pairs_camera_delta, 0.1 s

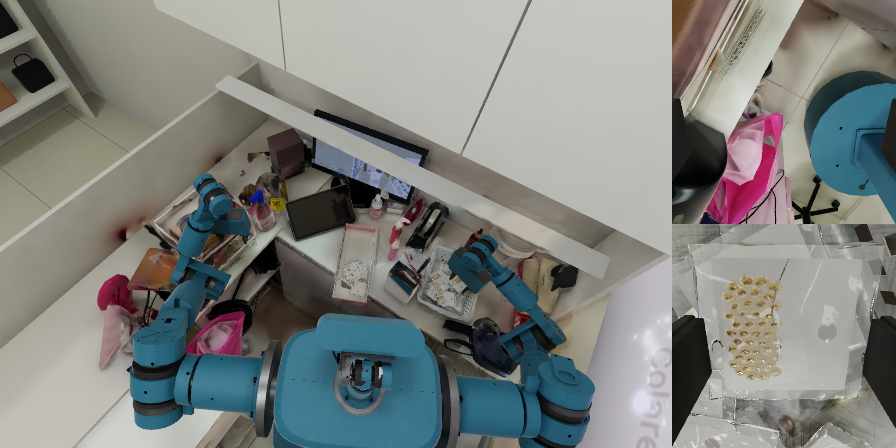R 448 216 1349, 0 53 85, 56 71 -44, 57. L -335 47 1211, 1 51 86, 99 9 -6, 72. Camera 1288, 2 -53 -85

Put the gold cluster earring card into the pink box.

R: position x=+0 y=+2 z=+4 rotation rx=+0.3 ry=-0.2 rz=+0.2 grip=-2 | L: position x=+0 y=+0 z=+0
